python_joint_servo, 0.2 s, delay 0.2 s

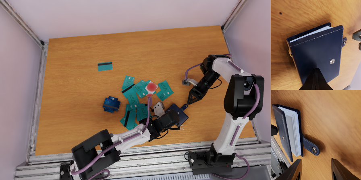R joints -6 127 88 -85 -25 -55, 285 -262 35, -47 48 -74, 48 -57 -67, 37. L joints -67 116 67 1 -4 -94, 208 -155 32, 32 -58 -75, 35 -66 67, 0. Camera 68 32 864, 34 -1 -94, -9 -100 -2
right.servo_j([-0.107, 2.215, 1.533, -1.482, -0.438, -0.967])
right.gripper.move(0.037)
left.servo_j([-1.166, 2.027, 1.170, 0.019, -0.069, -1.638])
left.gripper.move(0.000)

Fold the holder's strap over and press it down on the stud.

right.servo_j([-0.106, 2.193, 1.528, -1.486, -0.472, -0.967])
right.gripper.move(0.038)
left.servo_j([-1.172, 2.041, 1.143, 0.036, -0.060, -1.642])
